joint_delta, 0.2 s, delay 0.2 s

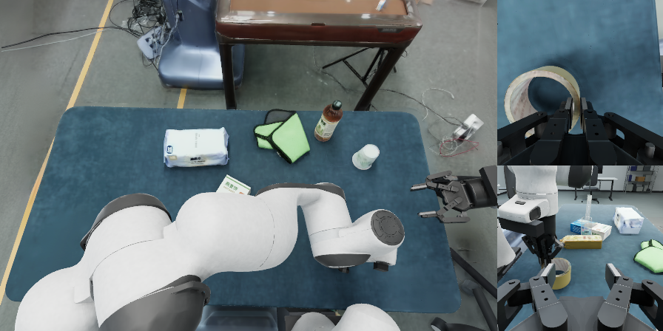R joints 66 -82 -98 -99 -17 74 -150, 360 -520 215, -7 94 -33, 100 7 0, 61. L joints -31 38 -38 -109 27 136 -22, 237 -330 74, -7 -2 -100, -96 28 6, 9. Camera 174 -60 918, 38 0 -92, 0 -100 0

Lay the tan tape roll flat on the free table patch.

R500500502500500499502500 L466495530503542501463491
